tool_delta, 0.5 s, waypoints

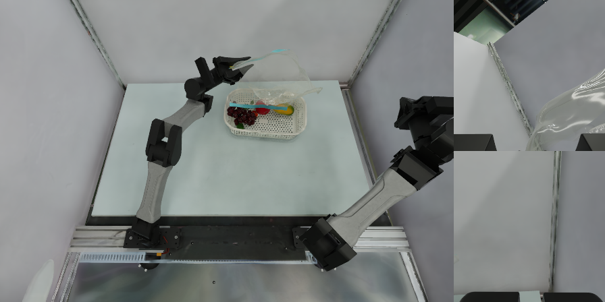R 453 527 447, 8 -7 99, 100 1 -8, 0. L 56 590 690, 84 -54 8, 36 45 -82, 22. Camera 955, -3 87 50, 100 3 0

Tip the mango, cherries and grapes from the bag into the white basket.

R500500500 L475497488502497494478
